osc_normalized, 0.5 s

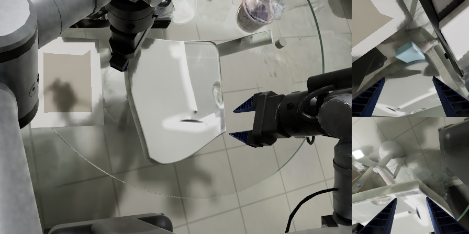R 266 -220 79, 9 15 -98, -96 29 -4, 57. L 436 25 74, -3 -21 -98, 87 -49 8, 93. Camera 147 195 720, 19 -37 -91, -8 -93 36

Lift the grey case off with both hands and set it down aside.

[0.000, 0.000, 0.000, 0.000, 0.000, 0.000, -0.09, -0.003, -0.003, 0.002, 0.001, 0.001, -0.005, -0.78]
